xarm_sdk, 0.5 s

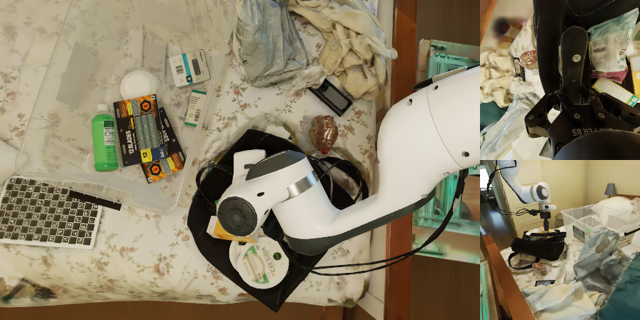R 526 182 155, -17 -31 -94, 47 81 -35, 46. Camera 582 269 1038, 2 -13 -99, -99 -16 0
arm.set_servo_cartesian([525.9, 182.2, 155.0, -159.4, 0.5, 150.1])
arm.set_gripper_position(449)

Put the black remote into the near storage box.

arm.set_servo_cartesian([528.8, 183.6, 154.8, -159.3, 0.1, 150.2])
arm.set_gripper_position(61)
